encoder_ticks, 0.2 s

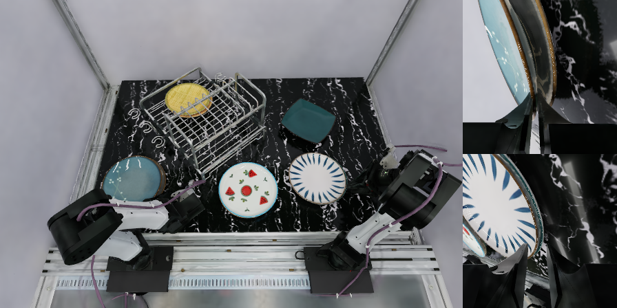R joints -45 99 54 -50 -37 -16, 230 -394 56, 37 47 -80, -37 -71 -59, 19. L joints -53 78 17 -26 -58 -1, 184 305 42, 69 49 -53, -37 -38 -85, 5. Camera -169 11 963, 50 1 -86, 0 -100 -1
1540,3175,2667,1477,1622,1863,19,1447,2941,2246,1758,1383,2037,5

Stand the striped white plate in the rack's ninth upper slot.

1551,3181,2670,1478,1622,1860,20,1446,3005,2276,1742,1368,1980,0
